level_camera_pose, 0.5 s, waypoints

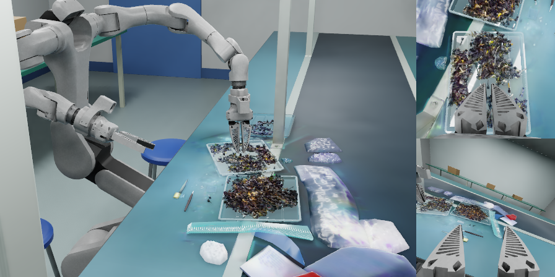R -191 617 1513, 91 34 -22, -11 -31 -94, 119. L 128 778 1887, 4 97 -25, -99 0 -16, 15. Camera 805, 0 36 93, 100 0 0
R452654628591534478489469406119 L532694722504597475401500484015

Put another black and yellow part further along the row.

L532696722504597475401500484016
